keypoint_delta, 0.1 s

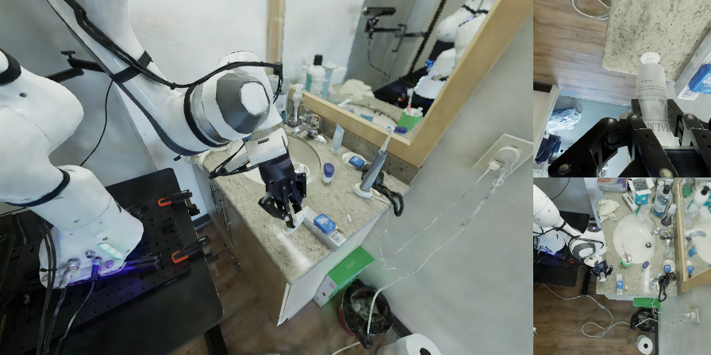R 71 394 270, 36 85 -39, 69 4 73, 32. Camera 518, 1 70 72, 100 -1 0

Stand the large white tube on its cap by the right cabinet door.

R489526503551474499508470453
